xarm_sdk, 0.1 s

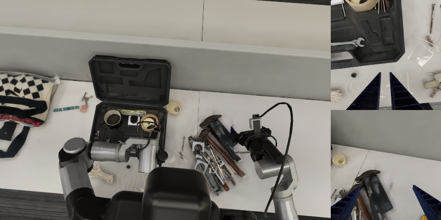R 427 -319 204, 75 22 -62, 26 -97 -3, 103. L 273 72 105, 20 0 -98, -13 -99 -2, 19. Camera 49 2 1355, 35 2 -94, 8 -100 1
right.set_servo_cartesian([427.2, -319.0, 203.5, -177.1, -51.5, 12.8])
right.set_gripper_position(850)
left.set_servo_cartesian([273.3, 72.5, 105.4, -178.7, -11.4, -7.5])
left.set_gripper_position(154)

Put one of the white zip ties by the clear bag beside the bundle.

left.set_servo_cartesian([280.7, 40.1, 101.4, -178.9, -10.9, -12.9])
left.set_gripper_position(151)
